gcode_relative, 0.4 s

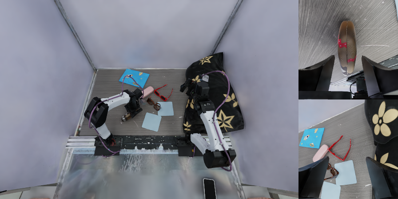R 310 -277 267, 92 0 -40, -15 -92 -35, 89. L 213 148 50, 0 -1 -100, -80 -60 1, 66. Camera -179 -15 954, 50 1 -87, 0 -100 -1

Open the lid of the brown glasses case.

T2 G91 G1 X-0.2 Y0.3 Z-0.3
